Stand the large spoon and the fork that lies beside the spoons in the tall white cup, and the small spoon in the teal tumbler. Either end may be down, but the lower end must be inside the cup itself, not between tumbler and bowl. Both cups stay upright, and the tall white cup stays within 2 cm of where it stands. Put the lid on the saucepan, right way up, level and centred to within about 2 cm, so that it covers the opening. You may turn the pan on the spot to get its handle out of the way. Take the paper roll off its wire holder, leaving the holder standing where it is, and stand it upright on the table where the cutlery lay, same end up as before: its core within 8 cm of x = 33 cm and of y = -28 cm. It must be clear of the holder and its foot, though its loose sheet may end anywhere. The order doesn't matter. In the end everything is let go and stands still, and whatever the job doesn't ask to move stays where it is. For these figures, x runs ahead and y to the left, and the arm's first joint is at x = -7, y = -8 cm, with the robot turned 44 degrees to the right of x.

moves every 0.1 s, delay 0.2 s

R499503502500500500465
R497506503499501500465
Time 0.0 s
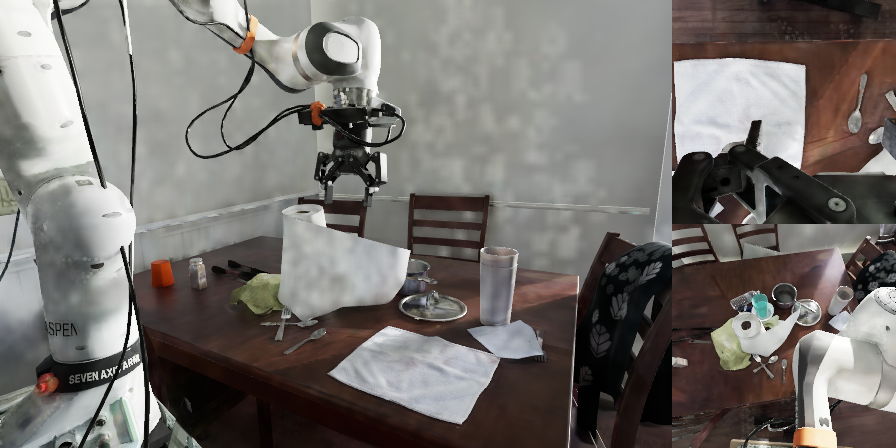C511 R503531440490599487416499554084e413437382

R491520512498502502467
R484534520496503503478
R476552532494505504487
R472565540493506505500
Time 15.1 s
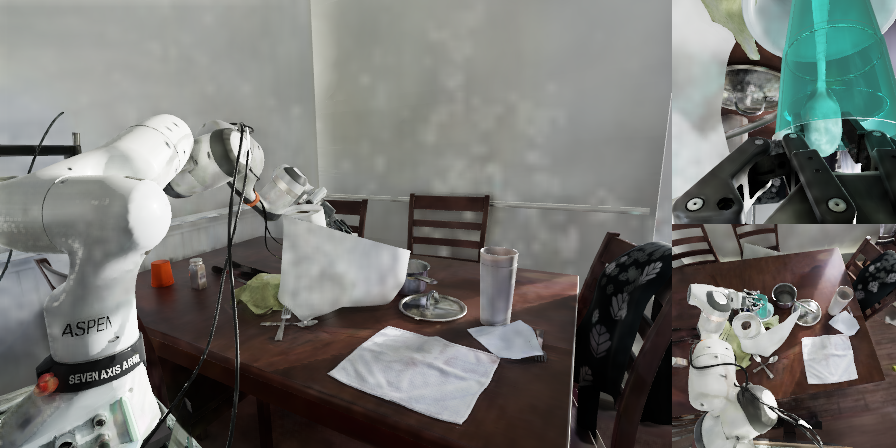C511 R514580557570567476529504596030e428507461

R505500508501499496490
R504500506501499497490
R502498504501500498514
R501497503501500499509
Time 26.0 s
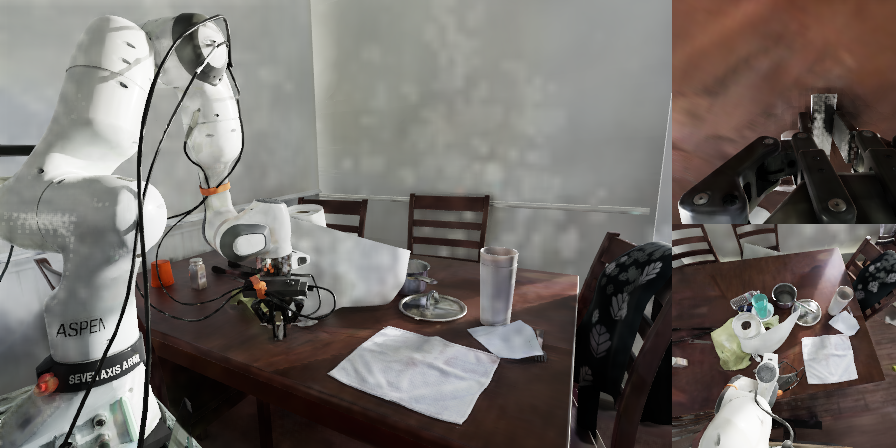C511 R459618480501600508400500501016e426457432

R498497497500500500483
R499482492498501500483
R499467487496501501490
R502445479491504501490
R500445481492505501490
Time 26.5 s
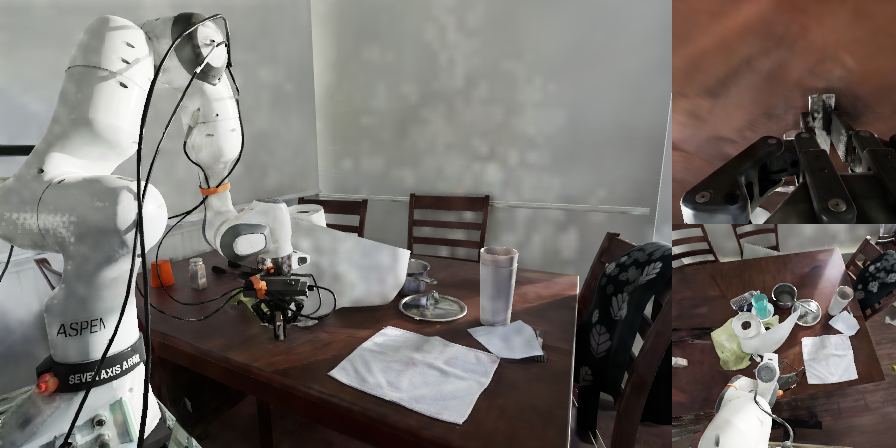C511 R460617479501600506400501501016e424455430

R499429475489508501490
R503422464487512502490
R511415453485516503490
R523417444488521503490
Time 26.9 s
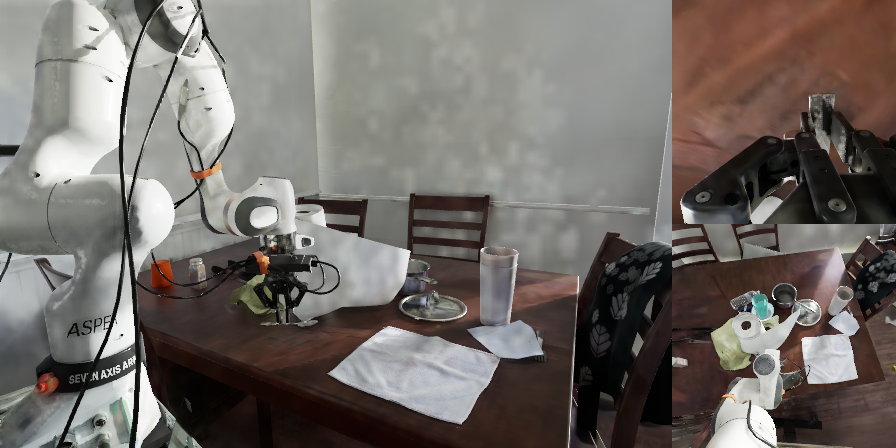C511 R463601472501600492400501504016e420447417

R534422438491525503490
R543430436494529502490
R549436435496531502490
R547448449497533503490
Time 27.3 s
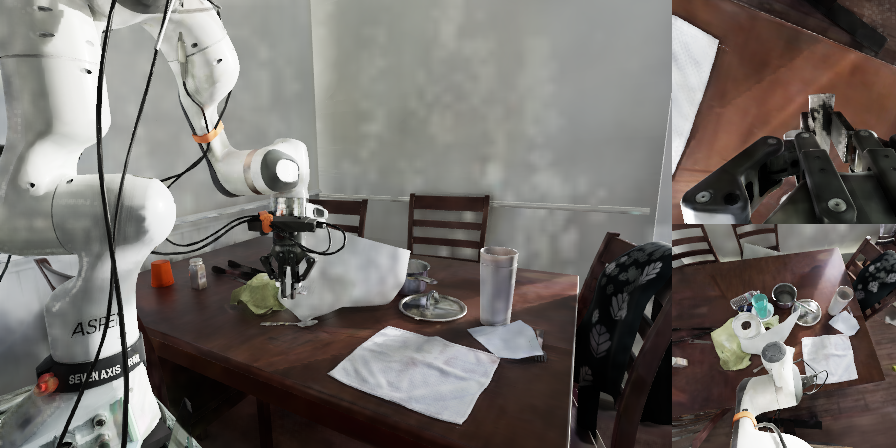C511 R472579455494598479403499525016e422440395

R543457463497535503490
R536471484497537505490
R530481501497539507490
R529489512496540508490
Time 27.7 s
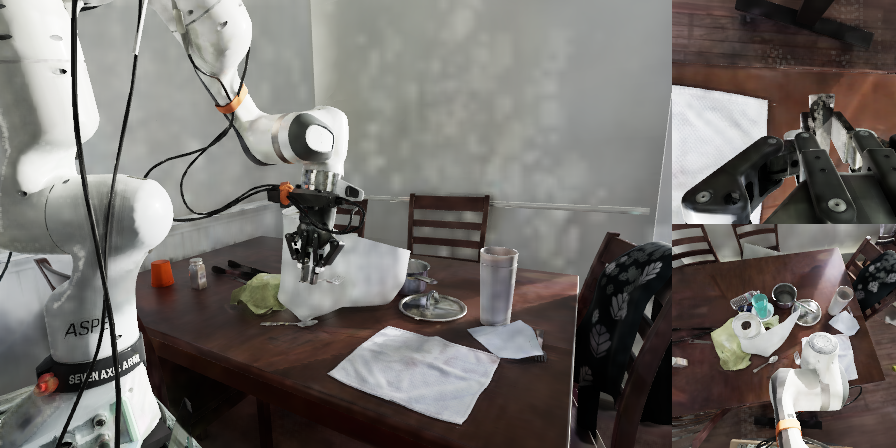C511 R484566440481596482417494556016e425439383

R532494515494541508490
R535496515493541508490
R537497514492541509490
R538496513493541509490
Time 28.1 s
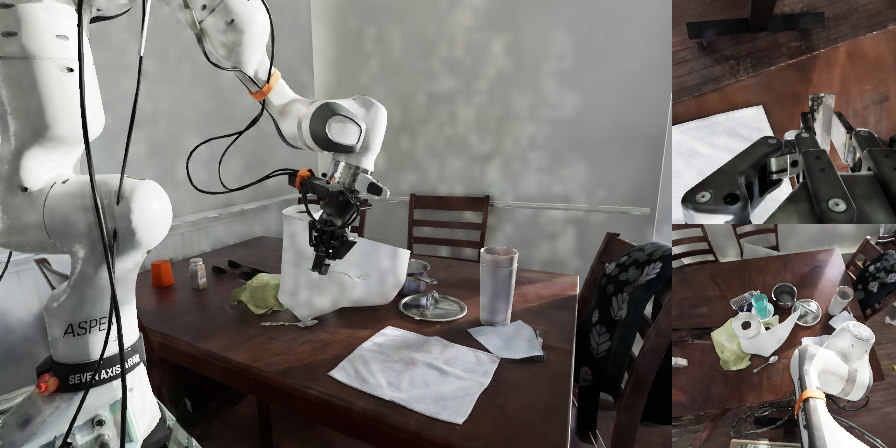C511 R490563444465593494447485583016e427440390

R538496512493541510490
R537495512493540510490
R535495512494540510490
R535495513494541510490
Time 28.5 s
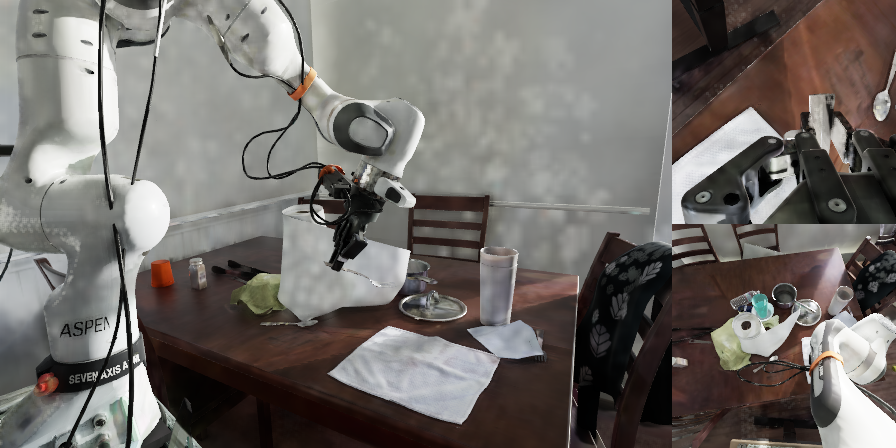C511 R497562448456589507481483597016e430443402

R534494513494541511490
R533493513494541512490
R533493513495541512490
R532494513495541512490
